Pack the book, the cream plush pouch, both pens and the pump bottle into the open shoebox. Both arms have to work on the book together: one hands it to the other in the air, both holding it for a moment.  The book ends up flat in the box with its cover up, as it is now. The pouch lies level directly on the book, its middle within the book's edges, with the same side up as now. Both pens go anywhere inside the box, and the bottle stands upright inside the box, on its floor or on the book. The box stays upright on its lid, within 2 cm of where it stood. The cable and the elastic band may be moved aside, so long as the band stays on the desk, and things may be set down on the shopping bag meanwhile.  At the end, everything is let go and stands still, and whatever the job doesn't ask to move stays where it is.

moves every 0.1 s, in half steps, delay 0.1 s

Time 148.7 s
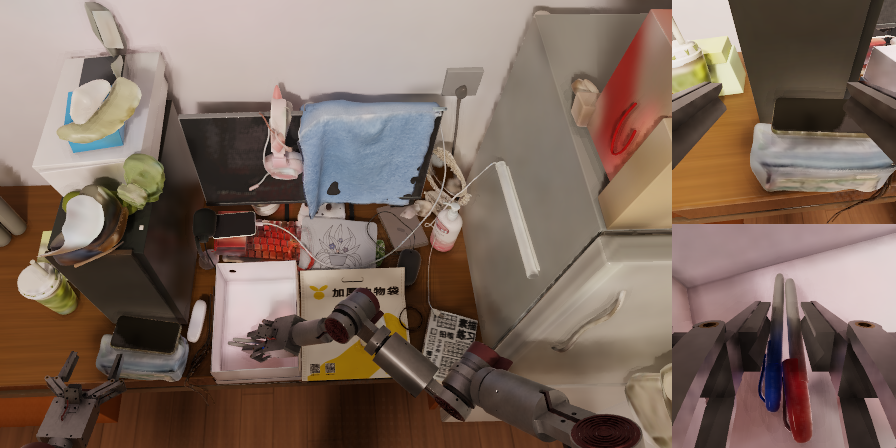C561 R445821349439578516525499597023e555757304 L372784334502535594600504496083e375738188

R501508498e516498516
R503502503502500501515
R501500503501500503515
R500502500500500500511
hold
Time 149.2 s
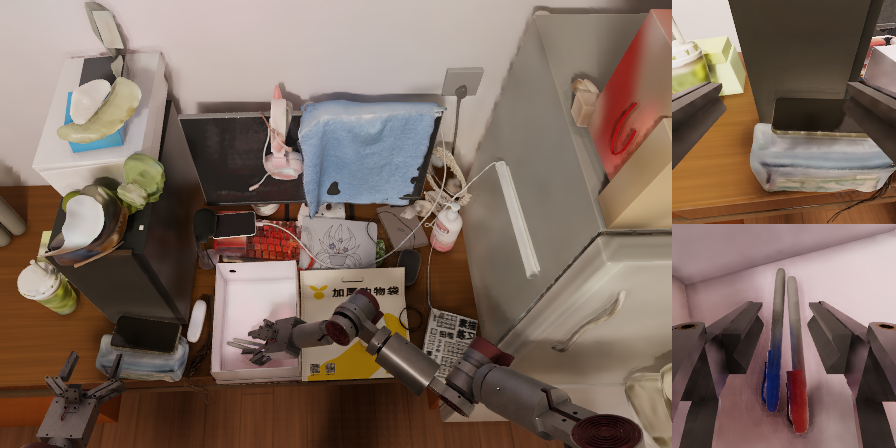C561 R445822348439577516524500597036e557756305 L372784334502535594600504496083e375738188

hold
hold
hold
R500488500500500500505
R500476500500500500505
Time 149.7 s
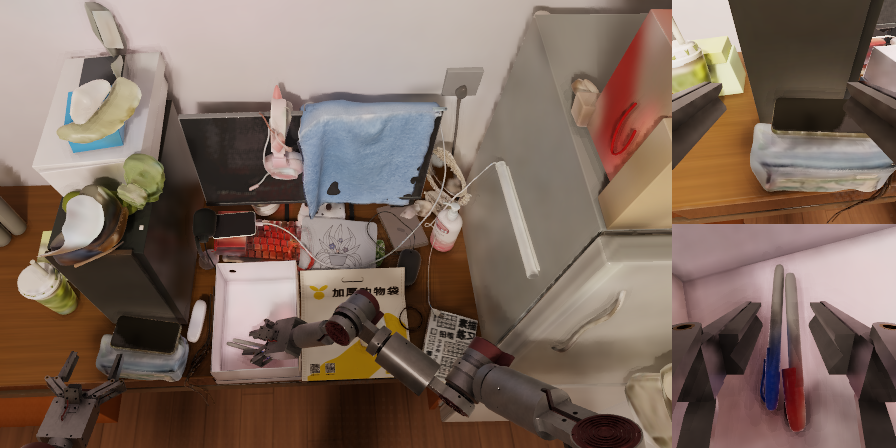C561 R445823348439578516525500597038e557756305 L372784334502535594600504496083e375738188

R500482500
R500484500500500500505e509490518
R500476500e509486522
R501484504
R501496504
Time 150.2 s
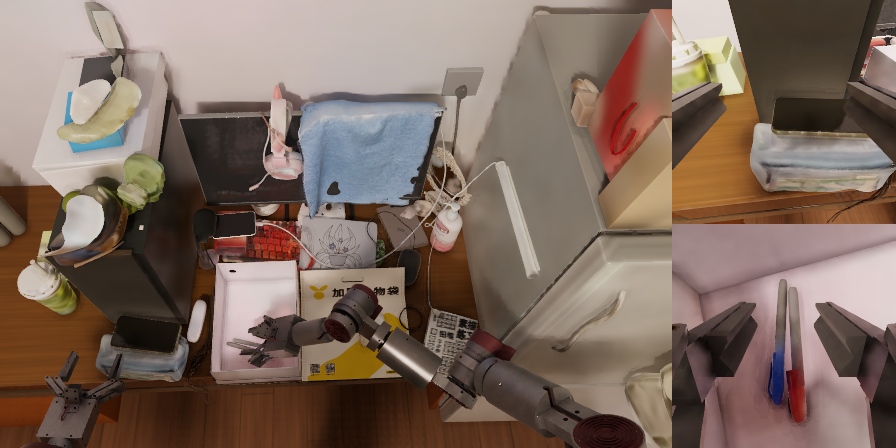C561 R445817348439578516524500597045e558755308 L372784334502535594600504496083e375738188

hold
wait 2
R503498503e500500500
R510490508501504496500e498498499
R521482518505512491500e494496498
R533470533508518488500e492494499
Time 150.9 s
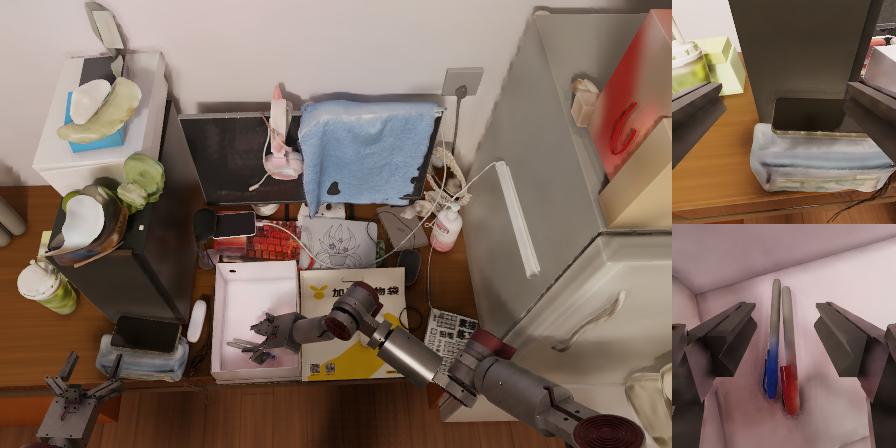C561 R447816349441579518528499596045e558754308 L372784334502535594600504496083e375738188

R545458547511524487500e488492498
R558442565513532486500e486490497
R572428574515542488500e486490497
R583414579517550493500e488492498
R595406581518556498500e488492498
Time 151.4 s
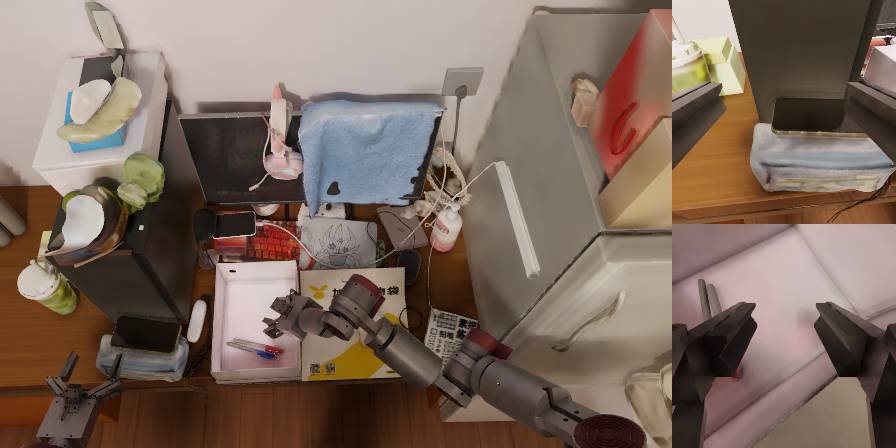C561 R463802365460582542556485582045e555752308 L372784334502535594600504496083e375738188

R602402573516560503500e489492496
R606404562516560508500e489494496
R599412545513554511500e492494497
R585428529510548514500e492494497
R566446518509538511500e494496498
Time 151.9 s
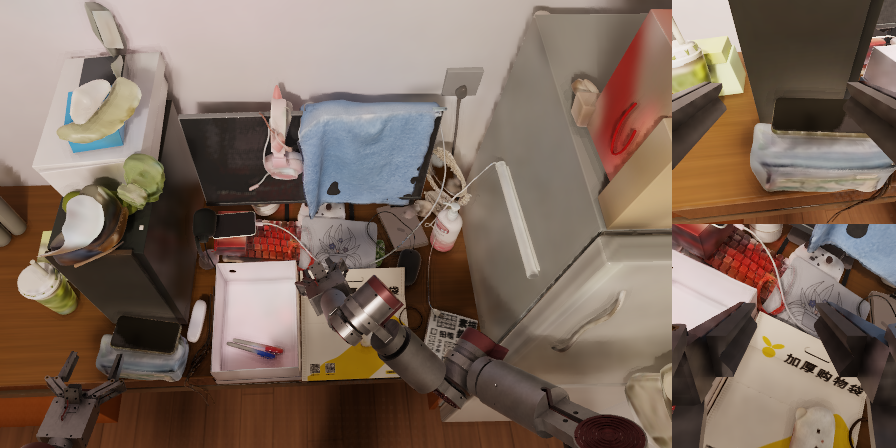C561 R490778381486573567590481539045e552750307 L372784334502535594600504496083e375738188

R538470507504520506500e496498499
R514488503501506503500e498500499
hold
hold
hold
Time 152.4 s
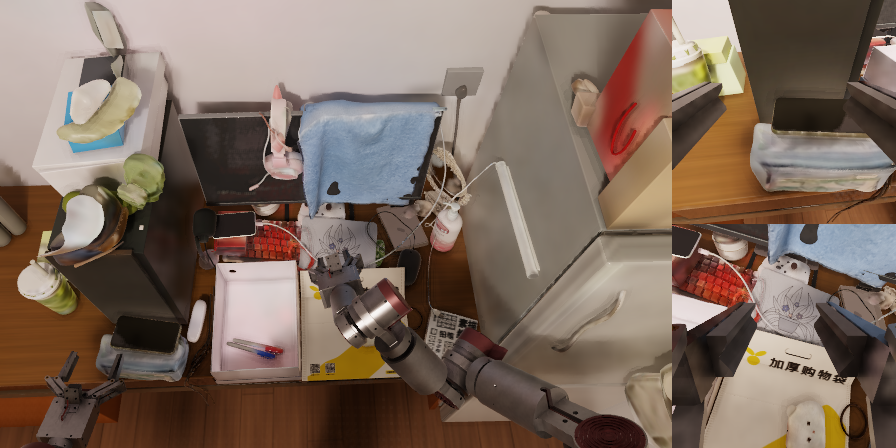C561 R497772383492570571595484526045e551750307 L372784334502535594600504496083e375738188

hold
R506506500501502498500e501502498
R527526501501506492500e508512494
R557554501504512482500e518526491
R585576500507516475500e531538485
R609590495509518467500e539548478
R627594489513520462500e546554471
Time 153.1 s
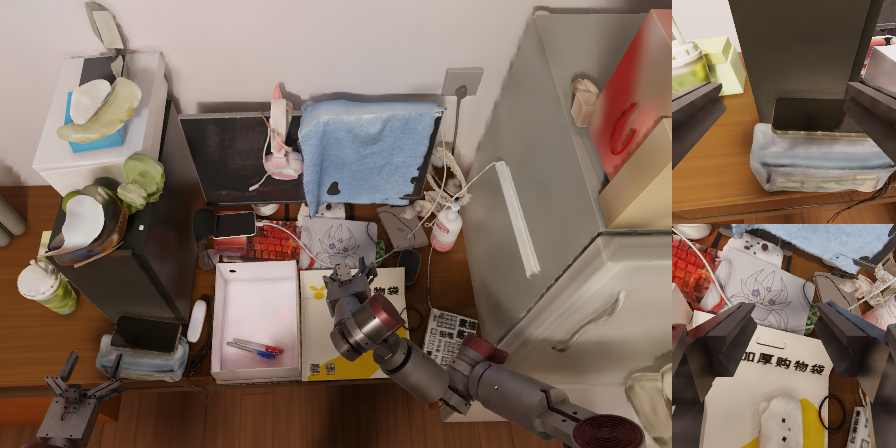C561 R510783383509567574594470516045e556756304 L372784334502535594600504496083e375738188

R639590478518518455500e555558464
R643578467523514453500e564560456
R633562457529508453500e571560448
R618546446533500454500e576558439
R597528434534490457500e582552435
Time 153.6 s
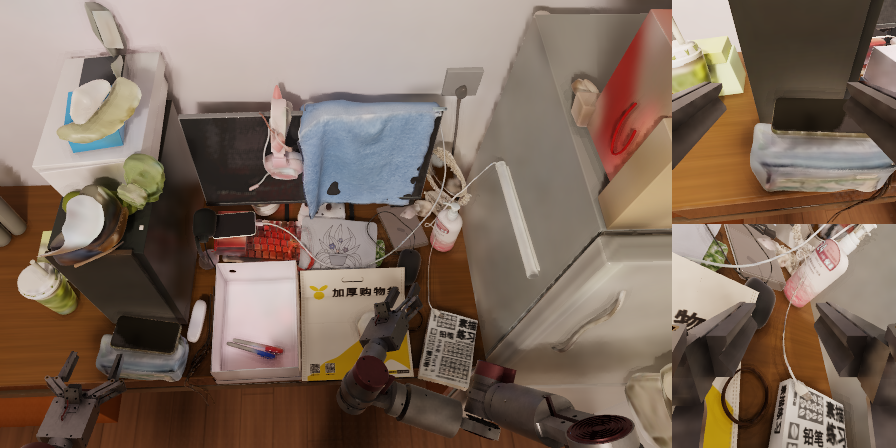C561 R545802376541538583576435493045e571770294 L372784334502535594600504496083e375738188

R570516420535480461500e585544432
R543510407535470467500e586534428
R514500397533462473500e584526428
R496500384528456480500e582516429
R483498378521454488500e578508434
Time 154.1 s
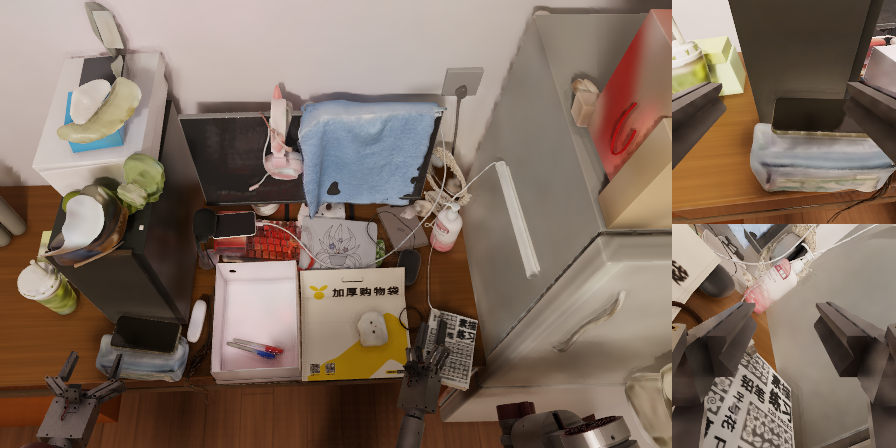C561 R557803354523497597558420484045e592780276 L372784334502535594600504496083e375738188

R474496373517452493500e571502440
R472496372513454500500e561496445
R476496380506460502500e552494454
R480494398503466503500e542492464
R486494425501474504500e532494475
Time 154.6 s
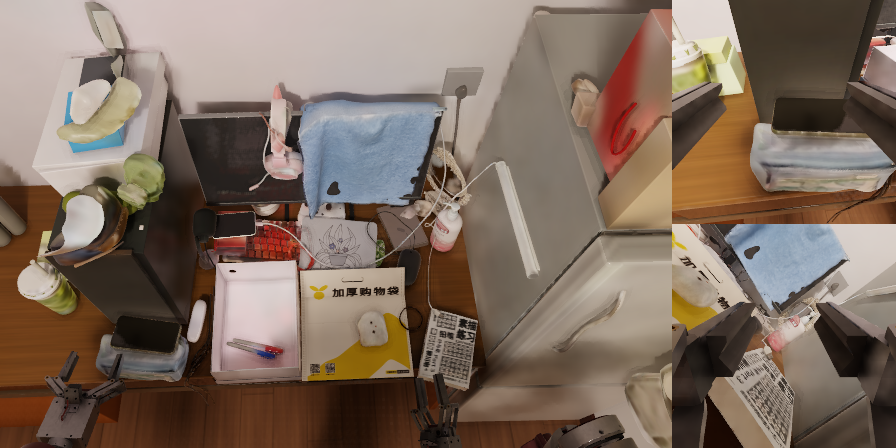C561 R550801322483484597561421497045e608780263 L372784334502535594600504496083e375738188

R492496455499486502500e518496485
R498500480e505498491
hold
hold
hold
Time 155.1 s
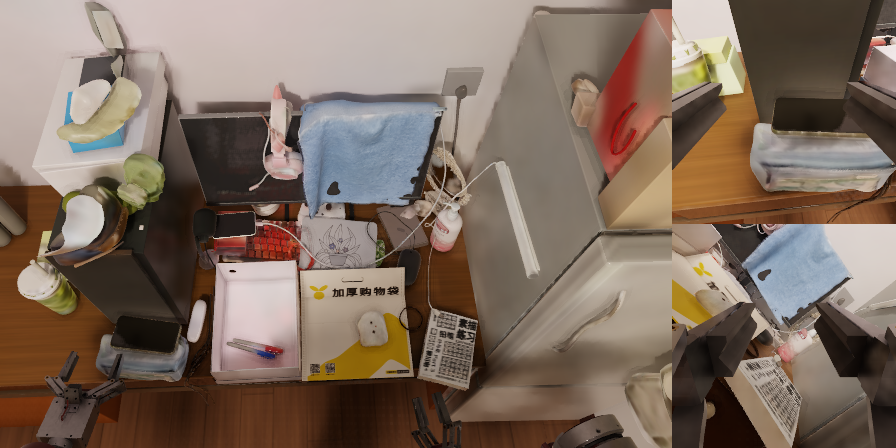C561 R548800314475483595562422503045e611779259 L372784334502535594600504496083e375738188

hold
R502508505501504496500e492502497
R507528517502514482500e473504493
R513552530500526464500e450506487
R521568537495536452500e430506482
R533574533493542447500e419502478
R543574521487542447500e414498479
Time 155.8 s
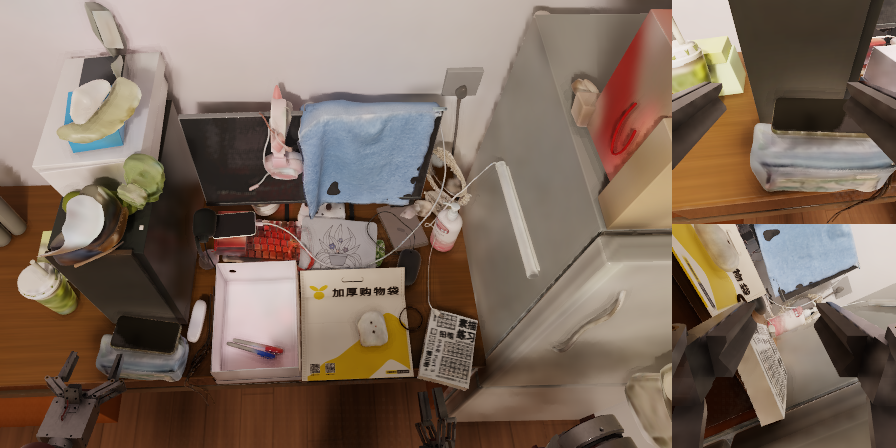C561 R553813320491489599535407493045e602780256 L372784334502535594600504496083e375738188

R544564507483538452500e424494482
R539550497484532461500e435492486
R523530493490520475500e456494491
R506510496494508492500e484498497
hold
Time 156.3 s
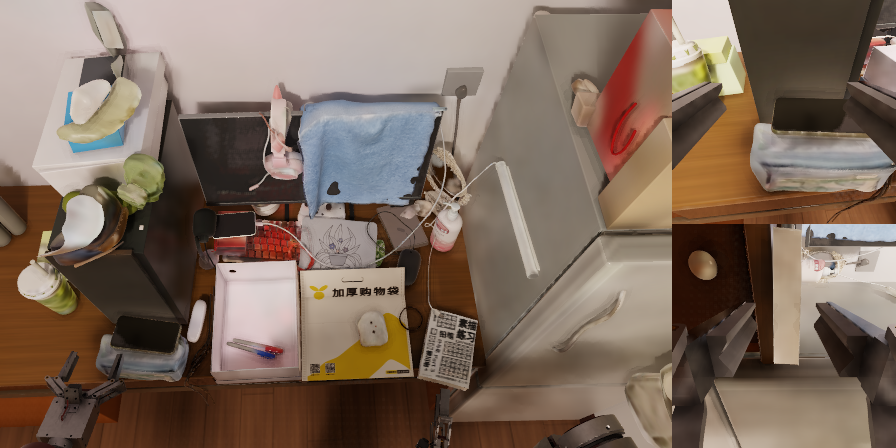C561 R563825321516499599499400500045e585779253 L372784334502535594600504496083e375738188

hold
hold
hold
R502498511
R503498522
R504498527
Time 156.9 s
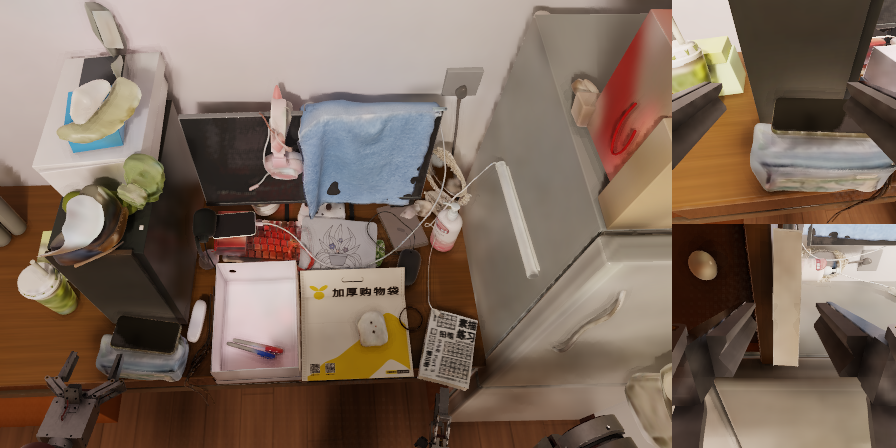C561 R563825322517500599499400500045e586779253 L372784334502535594600504496083e375738188

R504498527
R505498527
R506500525
R505500523
R503498522
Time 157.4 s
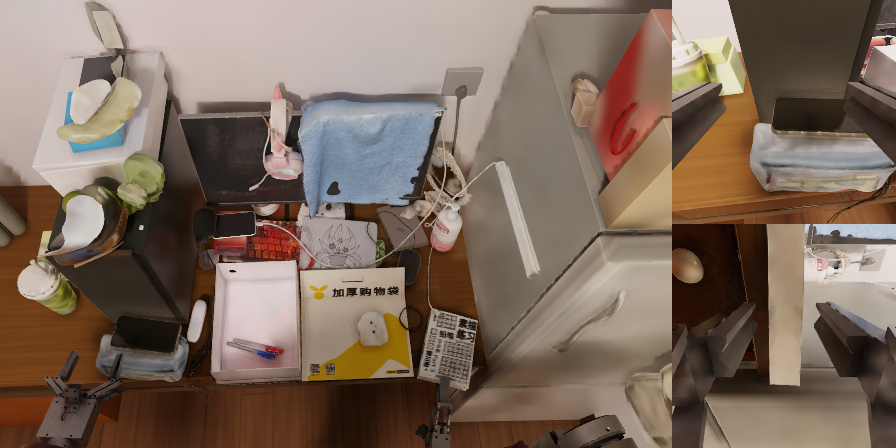C561 R564825329517500599499400500045e589780258 L372784334502535594600504496083e375738188

R504498525
R504500525
R504500514502500501460
R501500504500500500460
R500500500500500500467
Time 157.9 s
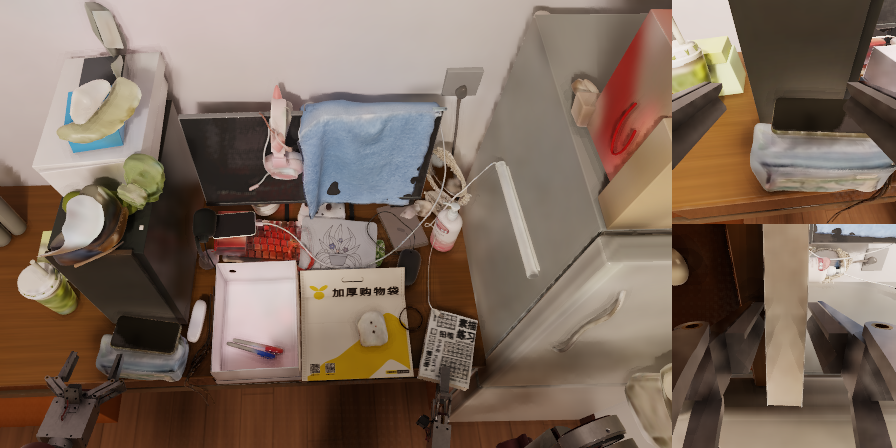C561 R565825333517500599499400500029e591780261 L372784334502535594600504496083e375738188

R500500500500500500474
R500500500500500500474
R500500500500500500474
R499490497
R498482493
R498482487e517500487
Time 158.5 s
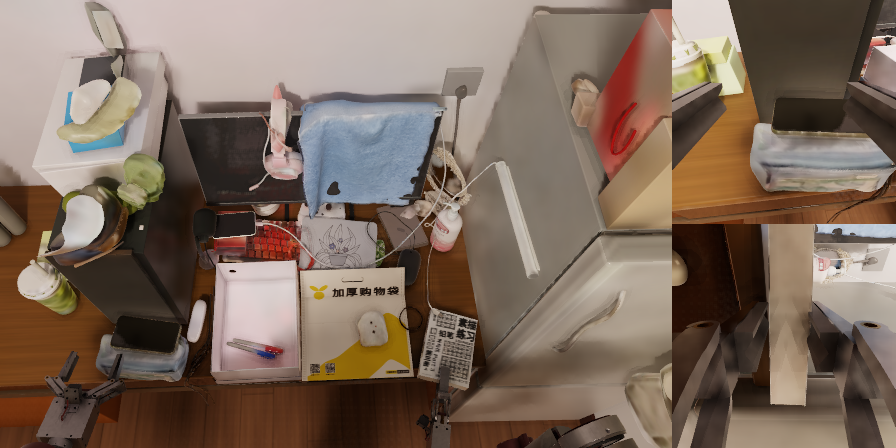C561 R565824333517500599499400501026e592780261 L372784334502535594600504496083e375738188

R498486482e511500481
R499492478
R499496478
R498496482
R497496484
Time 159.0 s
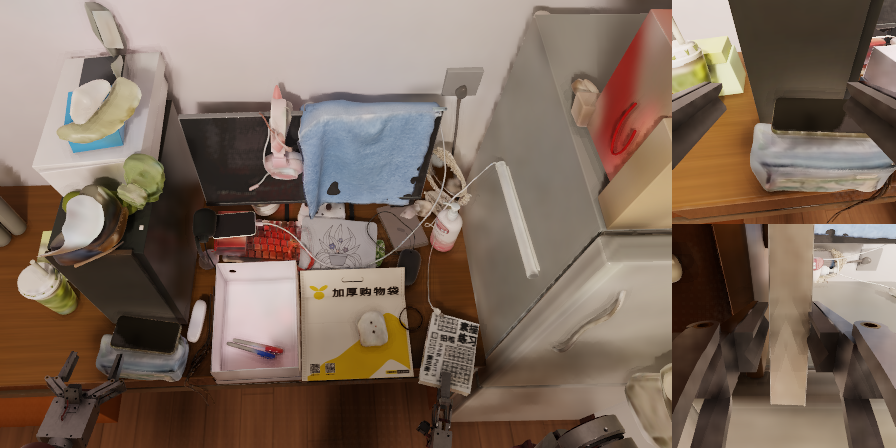C561 R564821329517500599499400500026e594780258 L372784334502535594600504496083e375738188

R497496484
R496498486
R498498489
R498498493
R499492491
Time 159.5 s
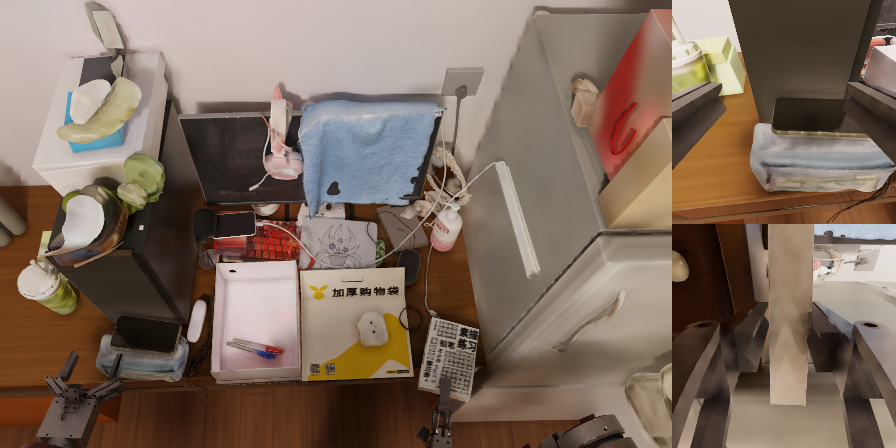C561 R564821326517500599499400500026e593780256 L372784334502535594600504496083e375738188

R496484486
R498478487
R499474489
R500484494
hold
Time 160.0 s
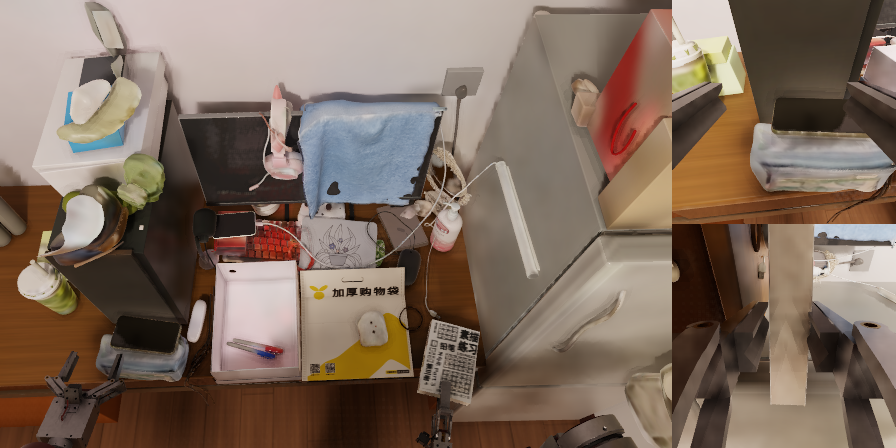C561 R563816323517500599499400500026e595780255 L372784334502535594600504496083e375738188

hold
hold
R494502504499498502490e506500502
R480504514497494509490e512500502
R461502527494488517490e521500505
R442492539492484523490e530500506
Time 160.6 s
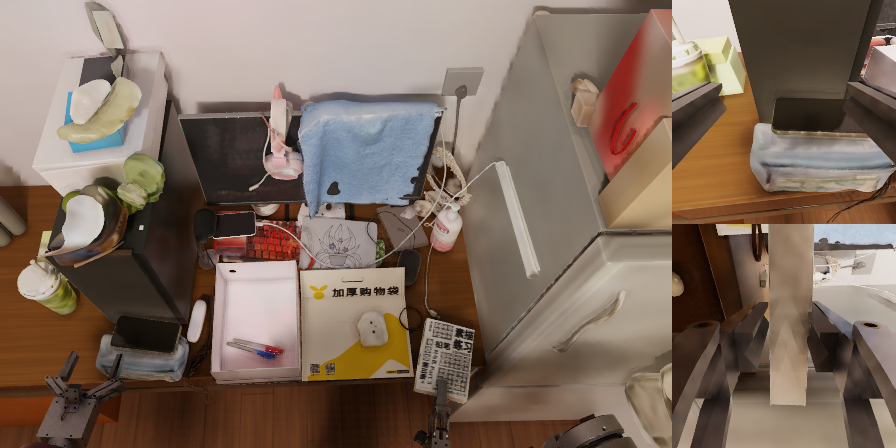C561 R559816325514503599504400502026e597780255 L372784334502535594600504496083e375738188

R429476547495480528490e535500508
R424454554500476532490e539500509
R426430555502476530490e543498511
R431410552507476530490e540496512
R441398547512476527490e537496511
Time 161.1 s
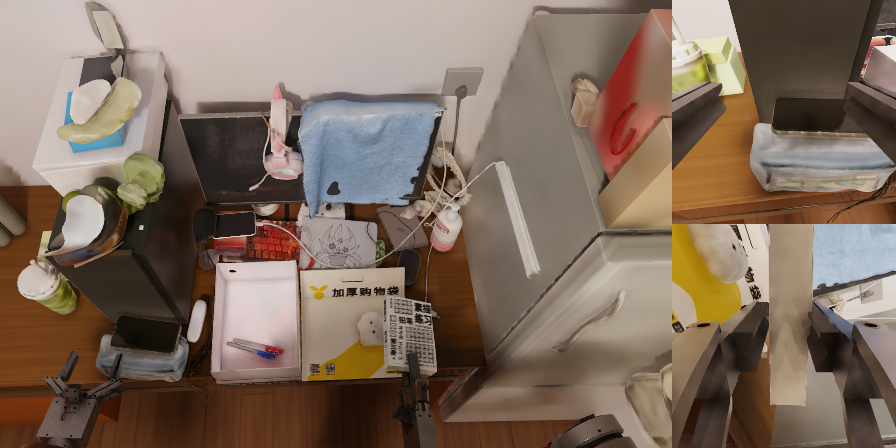C561 R539804338492506600530405508026e606780257 L372784334502535594600504496083e375738188

R454402535512480521490e533496509
R469418523509484516490e523496506
R485446514507490509490e516498503
R496480505e506500502
hold
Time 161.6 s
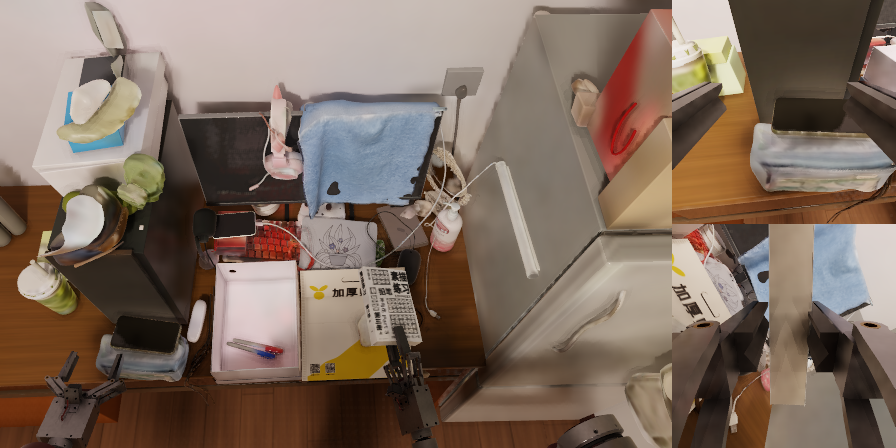C561 R530784345478495597543410505026e612779259 L372784334502535594600504496083e375738188

hold
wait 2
R492504504499498497490e497500503
R472516514496492492490e498502512
R445530525494484485490e500502525
R423536533495474479490e501502540
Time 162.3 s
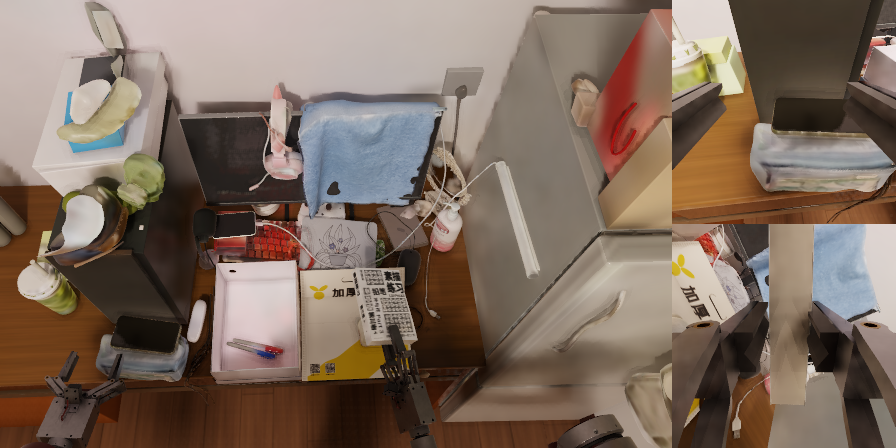C561 R526787347473498596538408509026e612779261 L372784334502535594600504496083e375738188

R406532533495466479490e504500550
R395518527496462482490e502498556
R388498518501458485490e501496559
R390476511506458489490e501494559
R396454500510458495490e499492557
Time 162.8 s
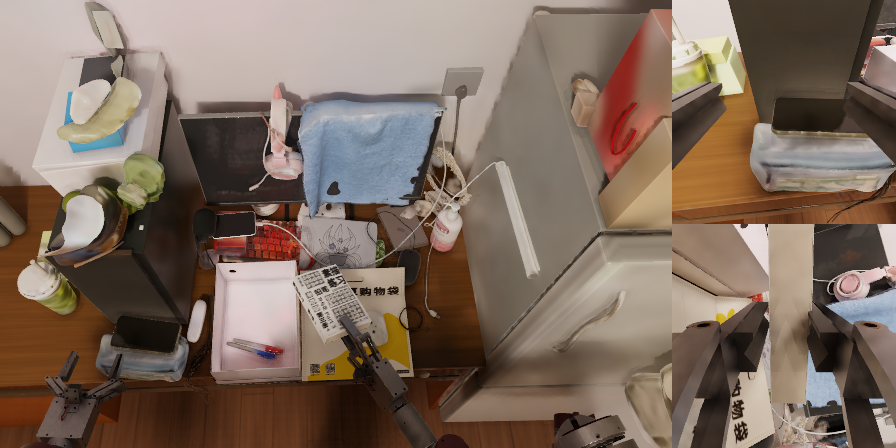C561 R499792352443508582516403520026e613779273 L372784334502535594600504496083e375738188

R410436492513462500490e501490553
R431432487514468503490e501490545
R451438487511476506490e503492535
R473460493507486505490e501494522
R491484497504494501490e501498509
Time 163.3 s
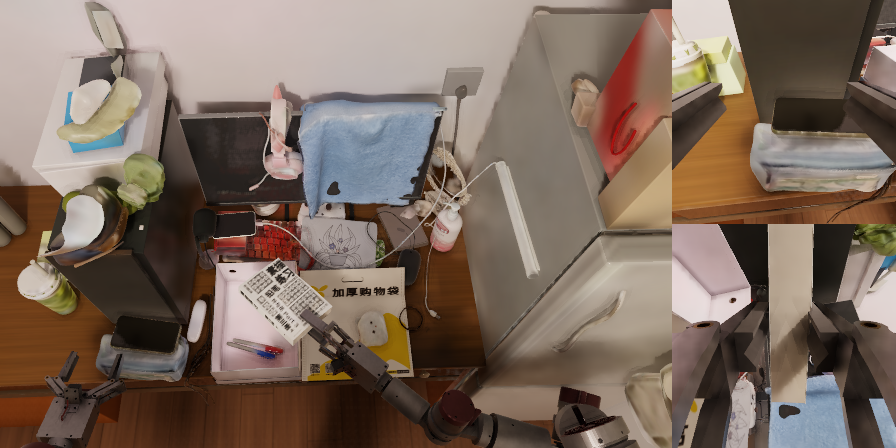C561 R480778350422500562511402514026e613777285 L372784334502535594600504496083e375738188

R498496499
hold
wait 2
L509498505502502501500e497504503
L529490521505508504500e485518512
L558478539511518510500e468536525
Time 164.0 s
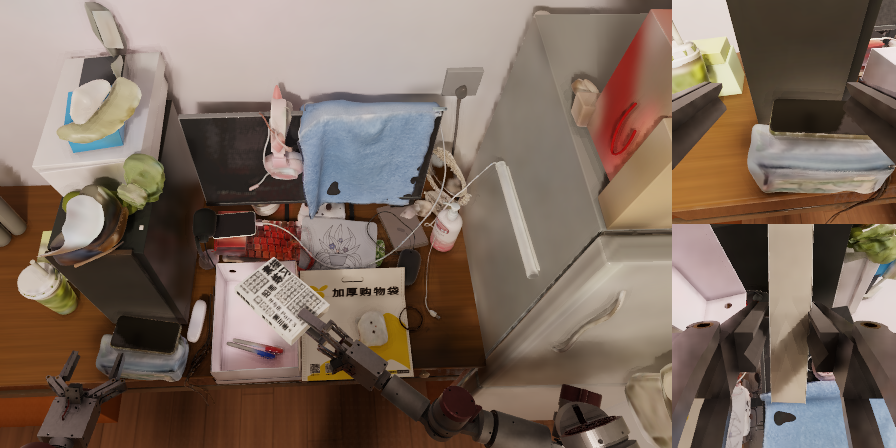C561 R479776350421499561511401513026e613777286 L374784335503534594600505495083e374740189

L590466552515526512500e457552540
L614454561520534522500e447564556
L634446559525536519500e441572573
L650440550528542529500e438574589
L657440535532544541500e434568604
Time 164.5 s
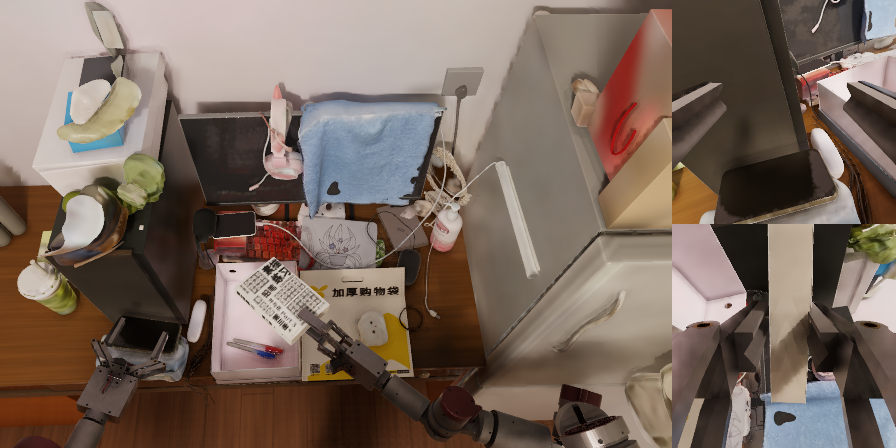C561 R479776350421499561511401513026e613777286 L402774348525521595592527470083e362754203

L660446519533544539500e437560616
L650454505539544552500e437550626
L639468491539542554500e442534632
L618488484540538556500e447520630
L598506479539534558500e453506623
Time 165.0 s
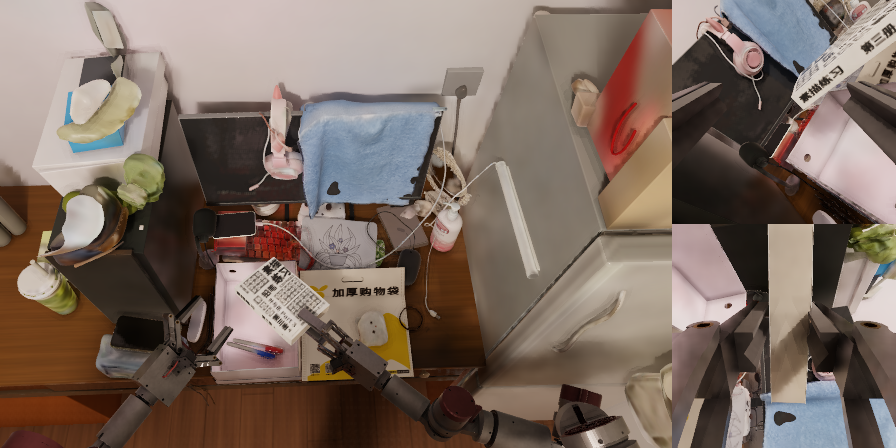C561 R479776350421499561511401513026e613777286 L441763350555510583552573457083e347766232

L572518482539528558500e458494615
L549528487537524553500e463484600
L530532491532520549500e469480583
L513530498526514541500e477480566
L504522501519508530500e484484547
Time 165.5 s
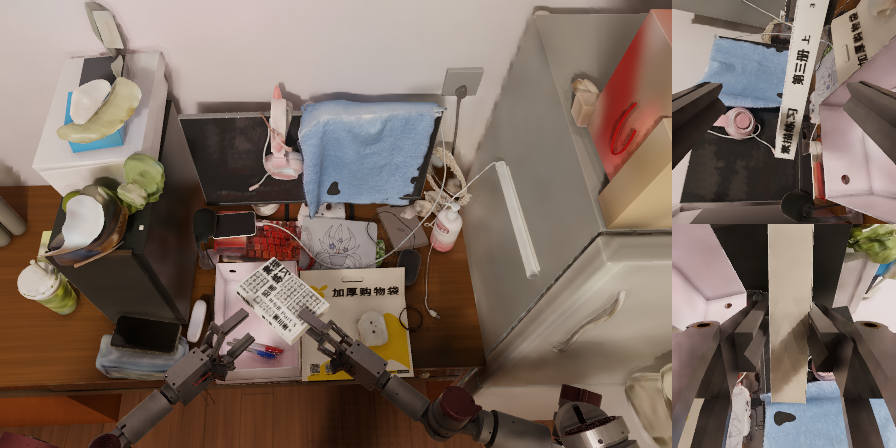C561 R479776350421499561511401513026e613777286 L456770346567516573500598479083e337765258

L501514503513504517500e491490526
L499504502504502506500e496496511
hold
hold
hold
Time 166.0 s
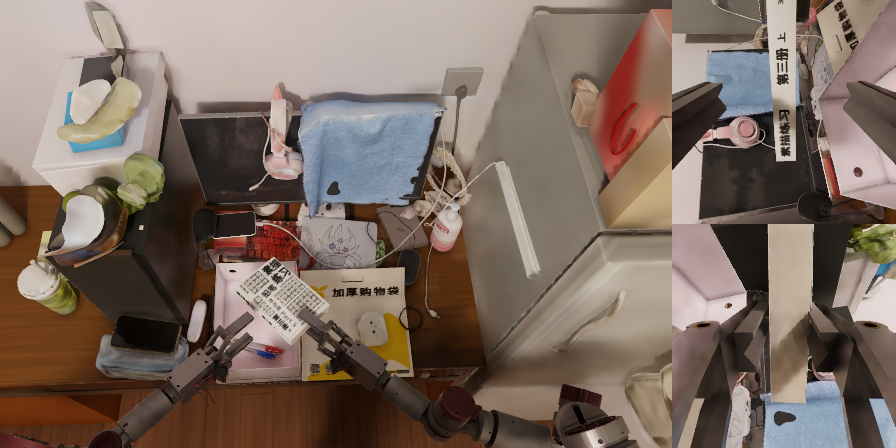C561 R479776350421499561511401513026e613777286 L456773346567518572488598486083e336763264

hold
L518506521e521514520
L555512561e558534558
L566504567e567534570
L539490535e537516540
L512492508
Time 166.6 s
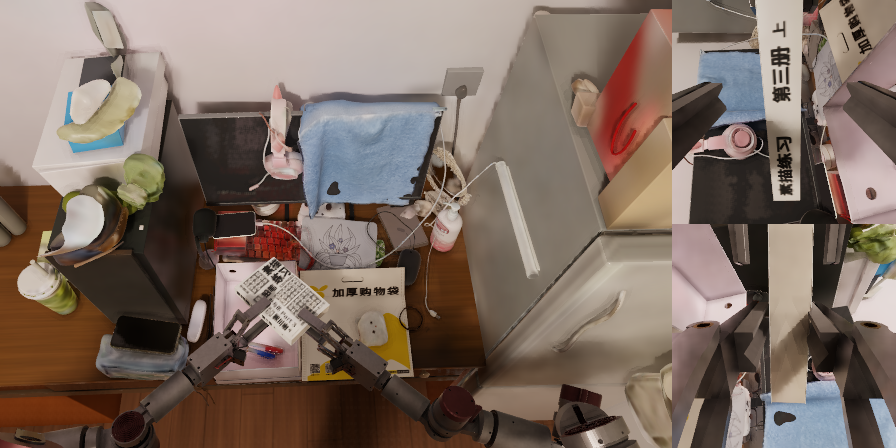C561 R479776350421499561511401513026e613777286 L464774356567518572488598486083e343767272

hold
hold
hold
L500500500500500500460
L500502500500500500460
L500500500500500500460
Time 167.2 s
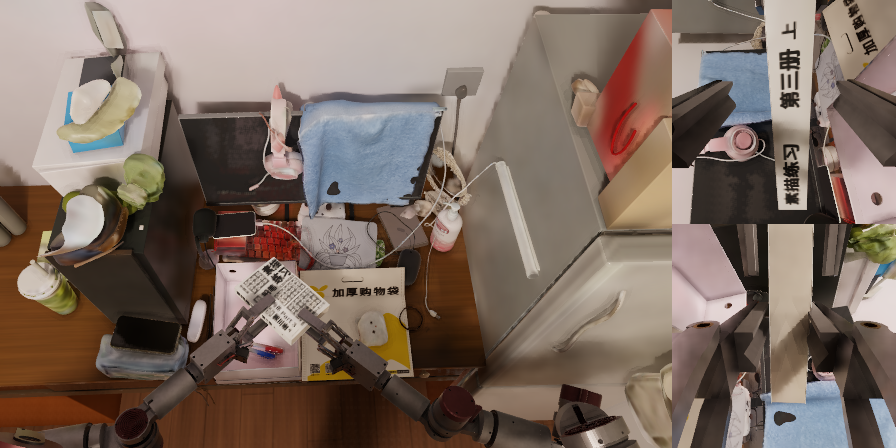C561 R479776350421499561511401513026e613777286 L465774357567518572488598487063e345768274

L500500500500500500460
L500500500500500500462
L501498498500500500475
L500500500500500500475
L500500500500500500474
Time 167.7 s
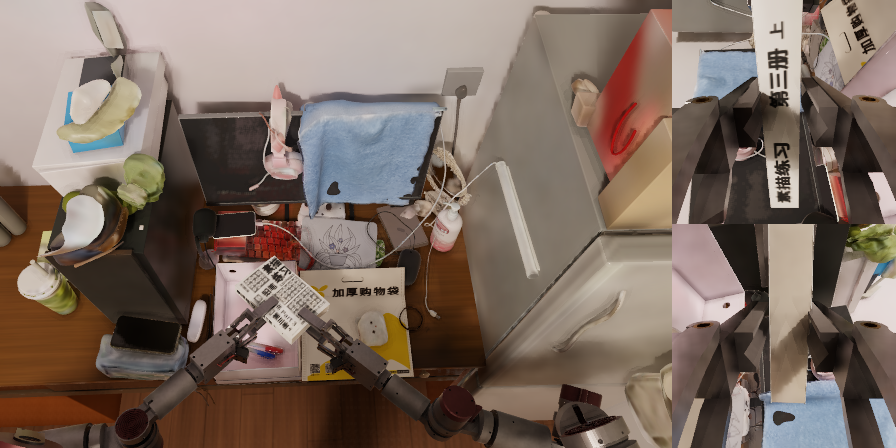C561 R479776350421499561511401512026e613777286 L465775357567518572488598486026e345768274

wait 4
R500500500500500500540
R500500500500500500540
R500500500497500501540
R502500501497500501531
R501500503499500502517
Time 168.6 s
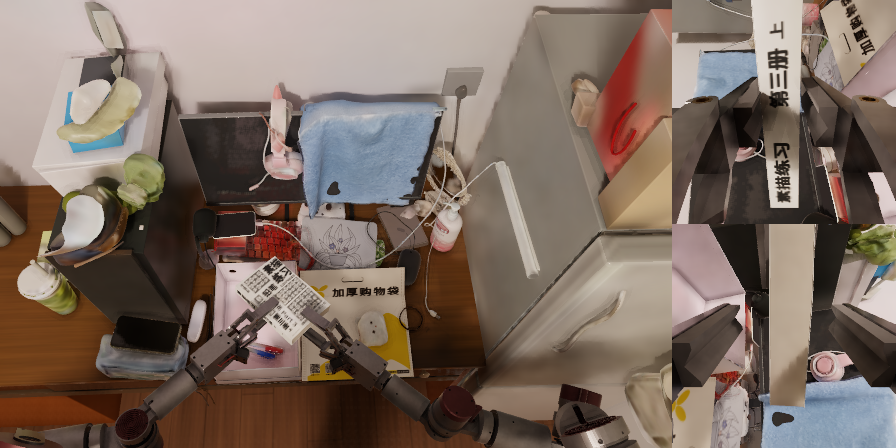C561 R479776350421499561511401512069e613776286 L465775356567518572488598486026e345768274

R499500502500500500508
hold
hold
hold
hold
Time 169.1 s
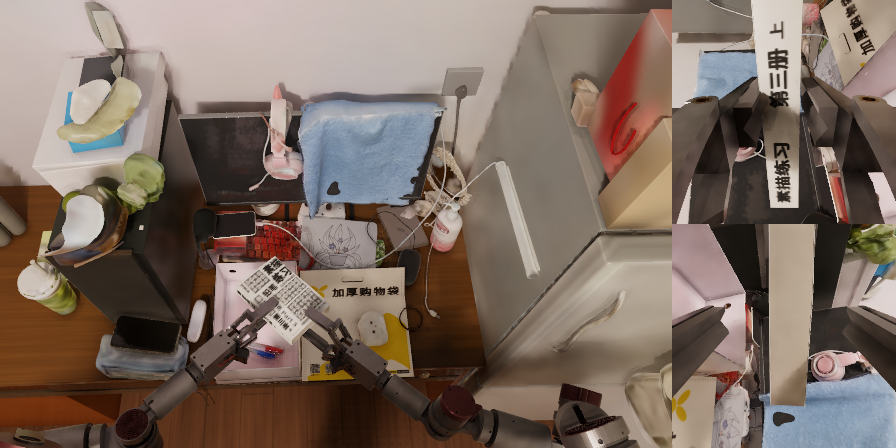C561 R479776350421499561511401512081e613776286 L465775356567518572488598486026e345768274

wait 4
L498500506e502502501
L494500517499494497490e511506504
L491498533497486497490e524512510
L487496549497480497490e537516517
L485496556495476496490e545518522
L481496561493472495490e555518525
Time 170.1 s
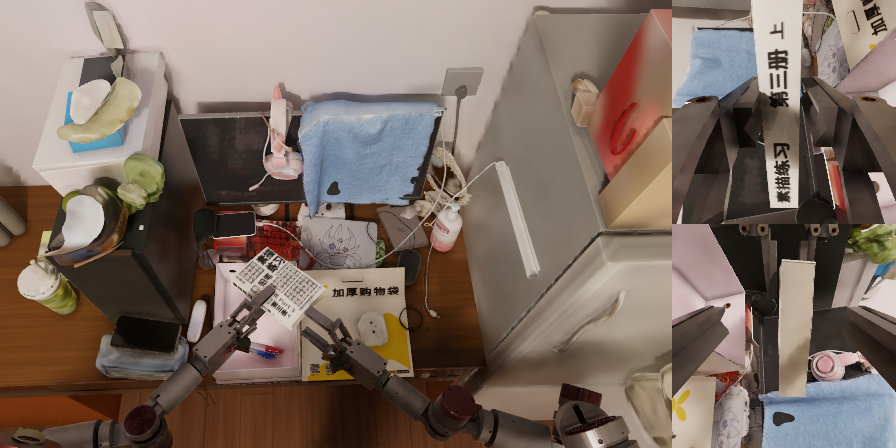C561 R479776350421499561511401512081e613776286 L462775364558519579491598483026e350770276

L479498560491470497490e562518530
L479502556489468496490e569514532
L482504547487468495490e576512532
L483508537485468499490e579506534
L487510525483470500490e584502533
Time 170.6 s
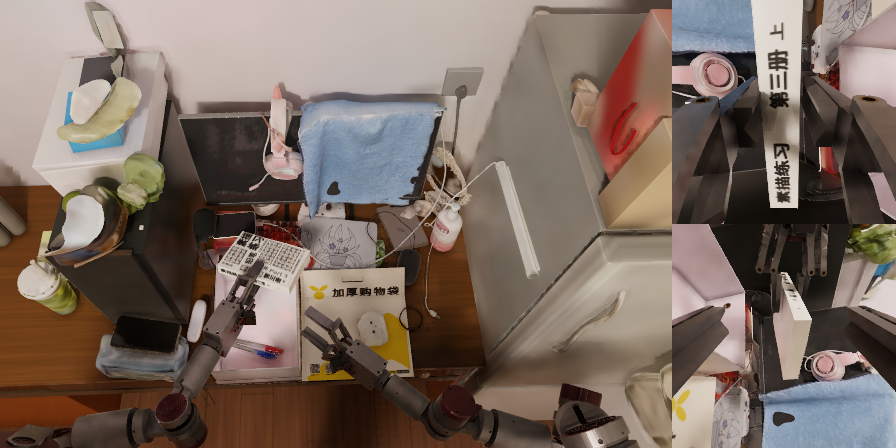C561 R479776350421499561511401512081e613776286 L455777379533527590500596471026e367774283

L490510511482472502490e583496531
L494510498482474504490e583492529
L496508488481478506490e580486526
L501504479483482507490e574484524
L501500473485484507490e569482520
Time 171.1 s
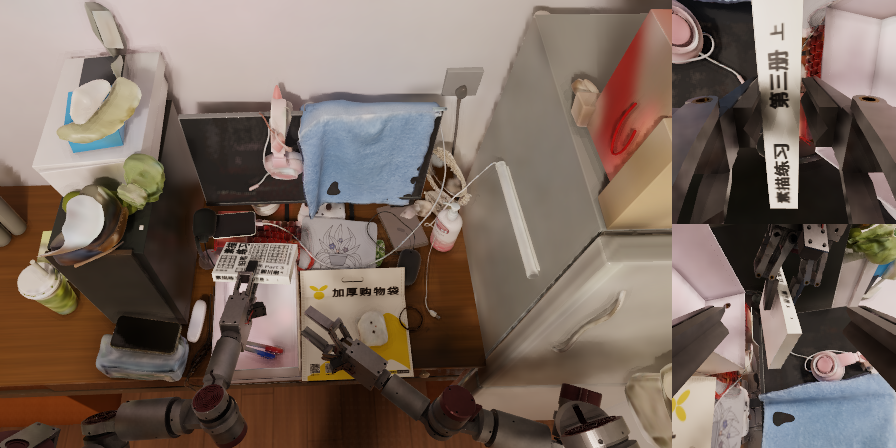C561 R479776350421499561511401512081e613776286 L451781379509544589505589456026e388772291

L502498471485486507490e562480515
L502498471487488506490e553482512
L501496473490490505490e542484508
L501496479494494504490e530488504
L502496488497498503490e516494501
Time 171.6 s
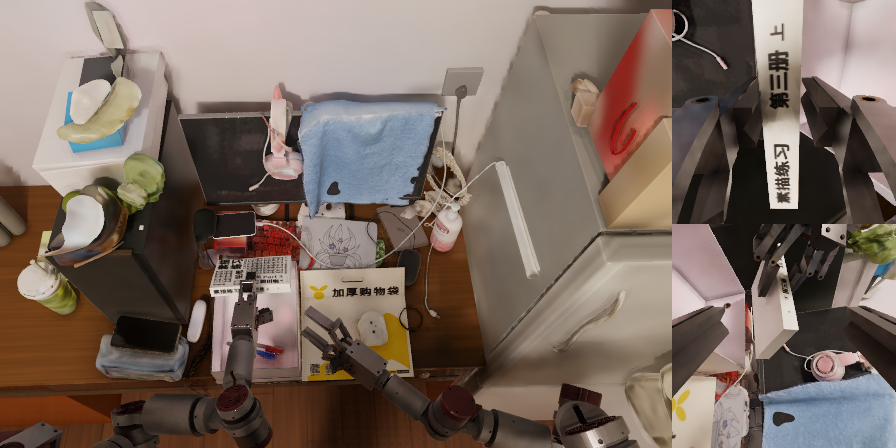C561 R479776350421499561511401512081e613776286 L451781372496554584505584446026e402768294

L502498494e508496501
hold
hold
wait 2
L497506501
L497514503498500499490
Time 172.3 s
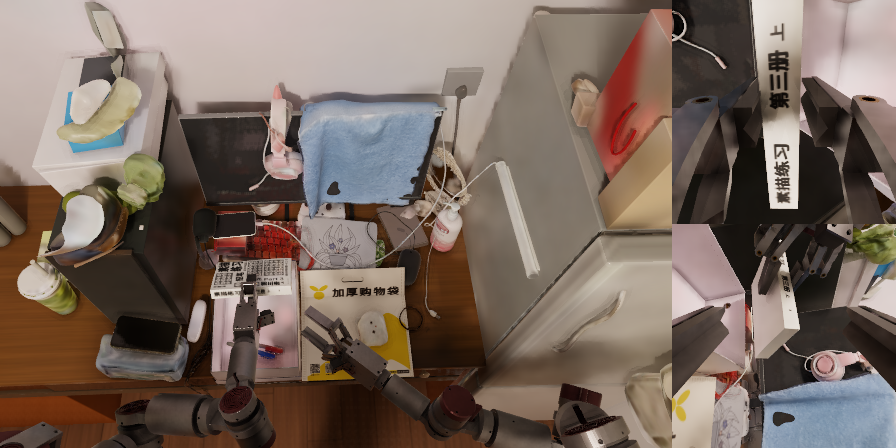C561 R479776350421499561511401512081e613776286 L451780371495555583504583445026e404767295

L497520503
L497520501496500499490e485492518
L497524501e484490522
L496522505499500502490
L497526503497500501490
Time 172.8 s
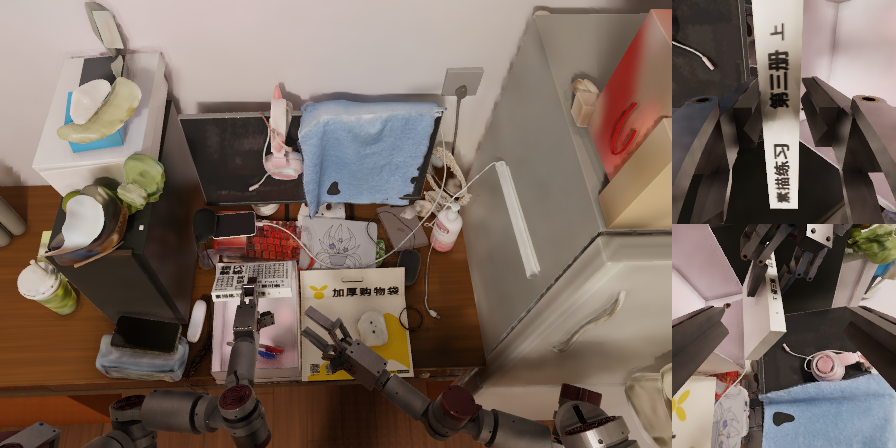C561 R479776350421499561511401512081e613776286 L451786371495557582505582443026e401767297

L499528502
L499528502496500501490
L497528501e489494513
L499526502496500501490e487492514
L496524505
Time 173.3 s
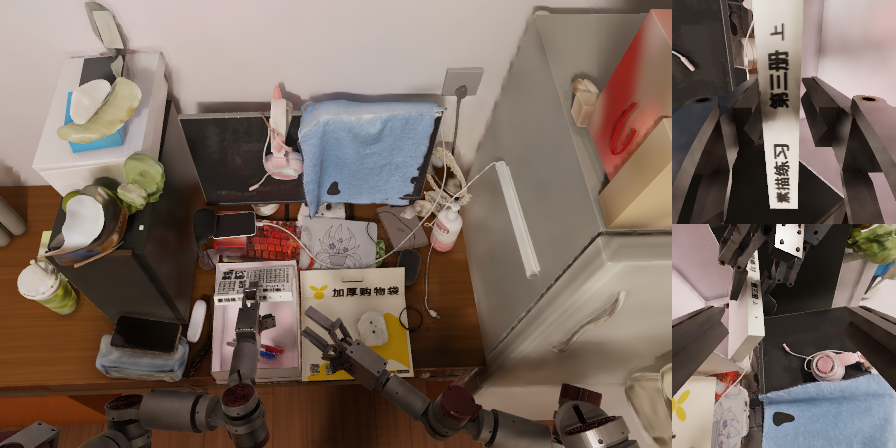C561 R479776350421499561511401512081e613776286 L451793372495560580505580440026e398767297

L499526504
L499528504498498499490
L499528502496500499490
L499526502e489496509
L497528501496500501490e490494511
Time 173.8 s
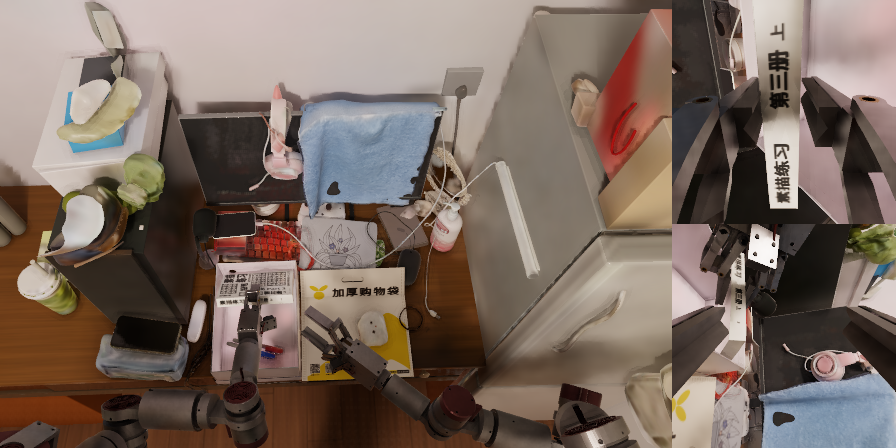C561 R479776350421499561511401512081e613776286 L451800372496562579505579438026e396768297

L497526503
L499526504
L499528502497500501490
L497526501
L497524501496500499490
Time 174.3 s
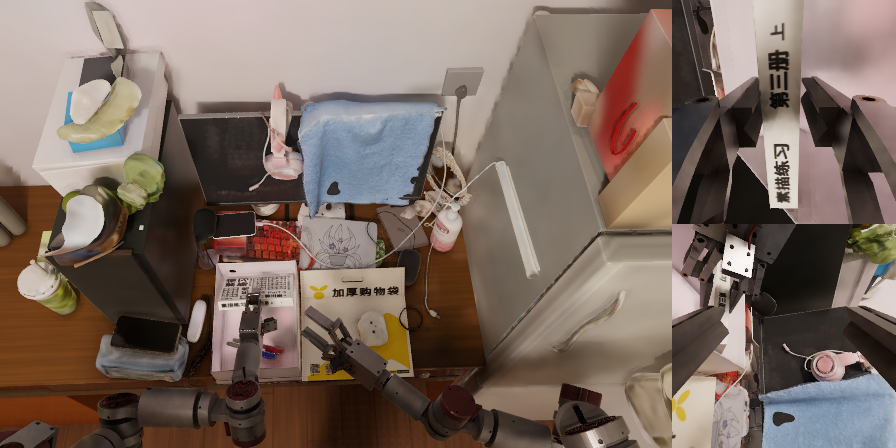C561 R479776350421499561511401512081e613776286 L450807373495564577505577437026e395768298

L497520501
L500516500e497494509
L500514500e497494509
L499510504
L497508501500498500514
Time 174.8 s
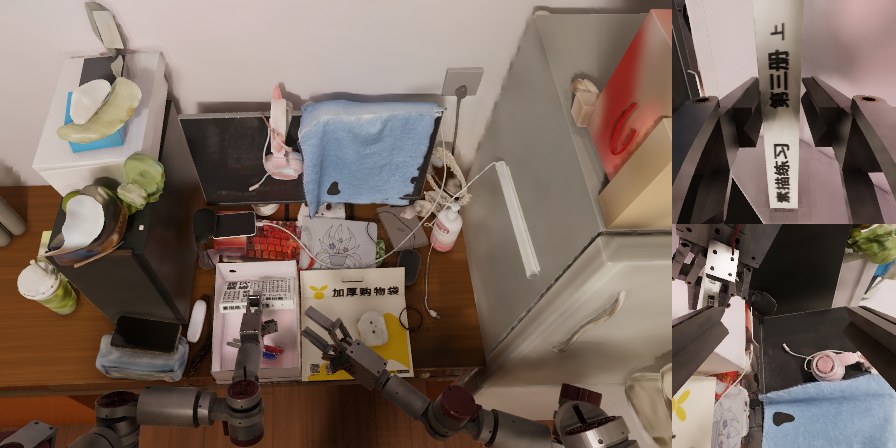C561 R479776350421499561511401512081e613776286 L451811373496565576505576435026e393767298

L498504499498498499514
L501504498498500499527
L500504500500500500517
L498504499499500502524
L500504500499500502516
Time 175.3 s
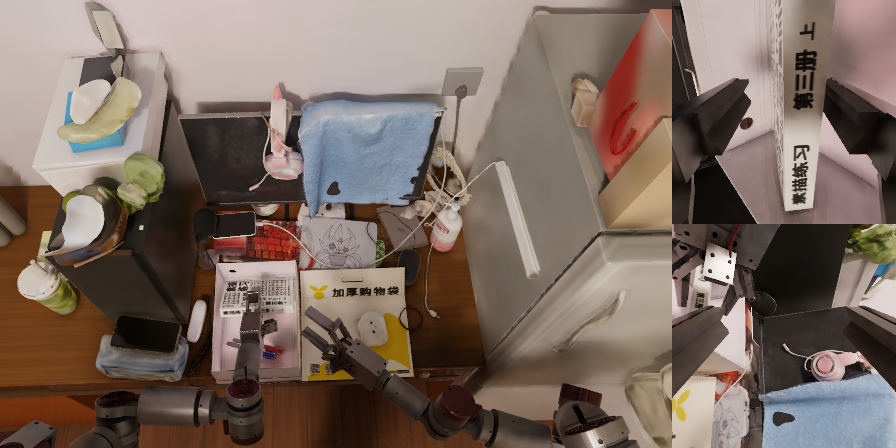C561 R479776350421499561511401512081e613776286 L450812374495565576506576435056e393767298

L500502500500500500524
L500502500500500500516
L500510500500500500510e493496508
L500516500e493496508
L497516503
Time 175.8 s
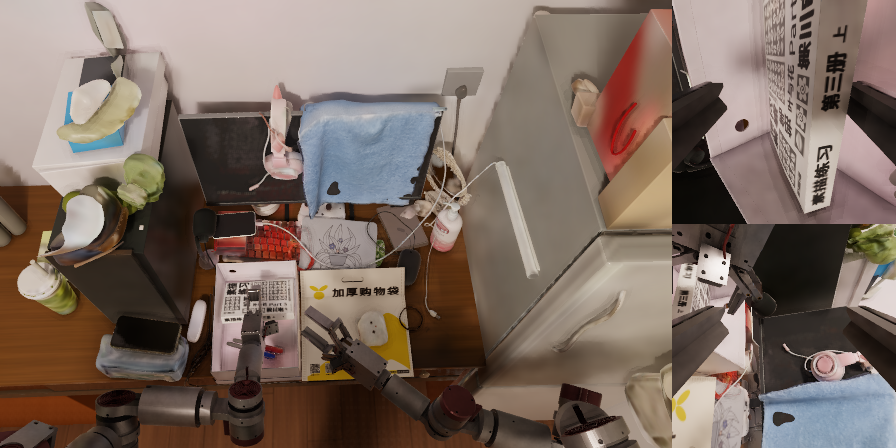C561 R479776350421499561511401512081e613776286 L451814373495565576506576435082e393767299

L497516503
L499516504
L499518502
L500512494496500501500
L500508483490500499500
